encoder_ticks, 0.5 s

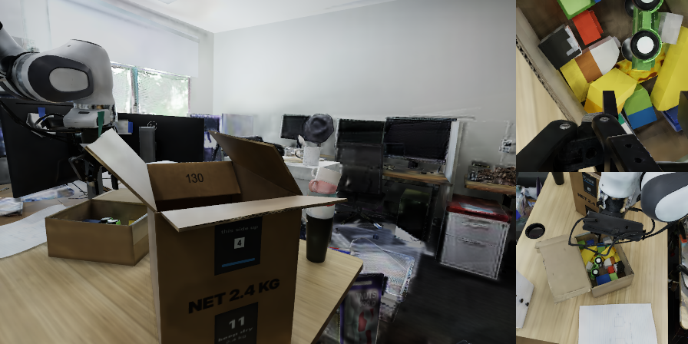R joints 2 -7 13 -145 9 145 100, 461 124 179, 8 8 -99, 100 -4 8, 44. Camera 136 -593 382, 80 57 -20, 59 -81 5
2067,1968,2191,394,2152,3701,3186,44

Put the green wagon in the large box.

2072,2018,2203,409,2135,3752,3214,44
